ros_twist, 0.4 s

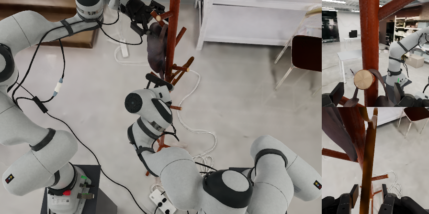R 367 7 1209, 51 -30 -81, -49 -87 1, 45. L 484 10 1529, -54 -83 -17, -84 55 0, 86. Camera -234 25 2353, 43 -1 -90, 2 -100 2

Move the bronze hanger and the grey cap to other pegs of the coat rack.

right_twist: {linear: {x: -0.042, y: 0.010, z: 0.055}, angular: {x: 0.00, y: 0.00, z: 0.00}}
right_gripper: {position: 0.045}
left_twist: {linear: {x: 0.055, y: 0.085, z: 0.062}, angular: {x: 0.00, y: 0.00, z: 0.00}}
left_gripper: {position: 0.087}
